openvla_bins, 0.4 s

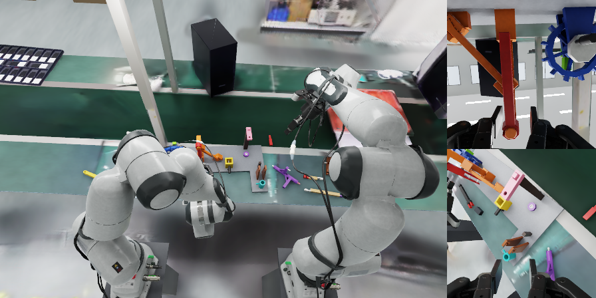R 297 -83 1110, -49 58 65, 62 -29 73, 38. L -124 57 1160, -14 -83 54, -98 7 -16, 39. Camera 1185, 2 -53 -85

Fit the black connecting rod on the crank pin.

121 127 221 118 213 150 108 116 153 111 78 58 74 111
